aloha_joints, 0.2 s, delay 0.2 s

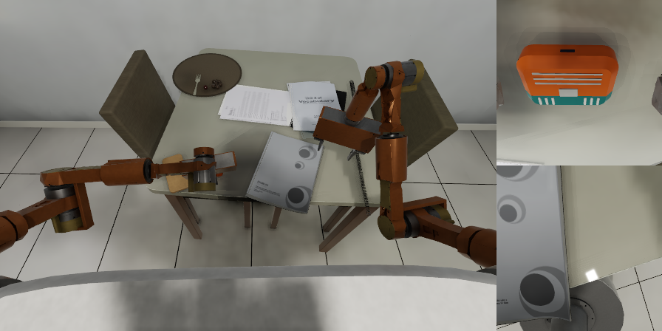R joints 130 -99 -80 -97 -4 130 32, 503 -270 150, 8 -3 -100, -41 -91 0, 83. L joints 43 91 -21 -90 -22 97 81, 503 120 47, 39 8 -92, -21 98 0, 71. Base. Head 0 56. Camera 75 3 736, 55 -1 -84, -2 -100 0
[0.742, 1.589, -0.361, -1.574, -0.387, 1.700, 1.418, 0.84, 2.277, -1.722, -1.395, -1.700, -0.077, 2.276, 0.551, 0.99, 0.000, 0.000, 0.000, 0.000, 0.978]

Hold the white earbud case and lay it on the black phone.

[0.741, 1.594, -0.351, -1.559, -0.378, 1.683, 1.420, 0.84, 2.277, -1.722, -1.395, -1.700, -0.077, 2.276, 0.551, 0.99, 0.000, 0.000, 0.000, 0.000, 0.977]
